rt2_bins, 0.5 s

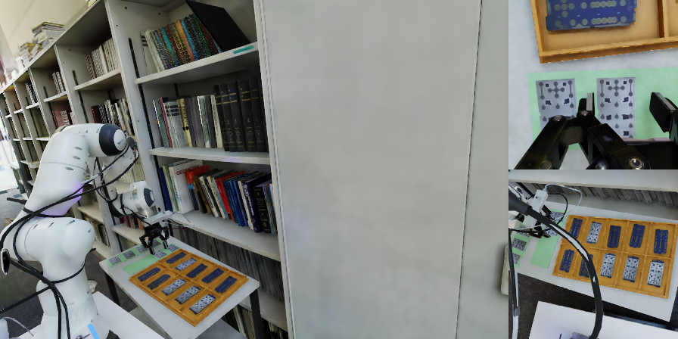R 470 235 1, -6 -24 -97, -97 24 0, 60. Camera -245 -837 643, 81 53 -25, 52 -84 -12

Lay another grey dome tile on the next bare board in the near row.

0 128 128 127 129 128 128 83
